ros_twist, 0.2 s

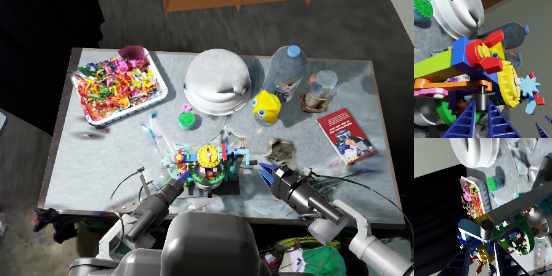R 396 -195 295, 70 55 -45, -50 -7 -87, 29. L 376 56 260, 84 -45 -31, 6 -49 87, 16. Camera 39 -12 1326, 40 0 -91, 5 -100 2

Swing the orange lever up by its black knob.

right_twist: {linear: {x: 0.000, y: 0.000, z: 0.000}, angular: {x: 0.00, y: 0.00, z: 0.00}}
right_gripper: {position: 0.029}
left_twist: {linear: {x: 0.002, y: -0.013, z: -0.002}, angular: {x: 0.00, y: 0.00, z: 0.00}}
left_gripper: {position: 0.001}
